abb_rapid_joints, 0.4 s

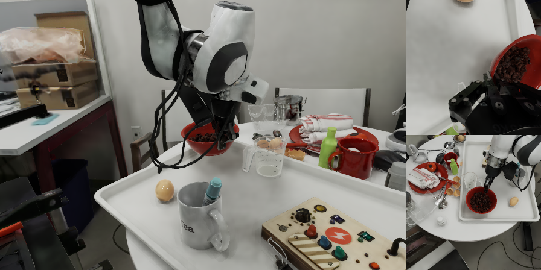R joints -29 51 31 -117 -27 168 36, 603 111 93, 14 31 -94, 31 89 34, 4. Camera 159 -364 396, 58 72 -39, 76 -65 -6
MoveAbsJ [-29.1,50.7,31.1,-117.1,-26.5,168.0,36.5], vmax, fine, tool0;
g_MoveTo 4.3;

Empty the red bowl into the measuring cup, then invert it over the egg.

MoveAbsJ [-31.6,49.9,33.4,-118.5,-25.5,166.1,35.7], vmax, fine, tool0;
g_MoveTo 0.0;
